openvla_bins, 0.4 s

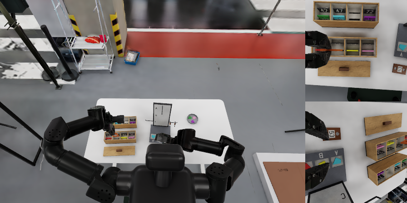R 38 303 1296, -49 16 86, 26 -91 32, 60. L -287 231 1255, 10 56 82, 6 82 -57, 5. Camera 1324, 0 -57 -82

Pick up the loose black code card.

158 145 129 113 140 72 162 128 128 128 128 128 128 0
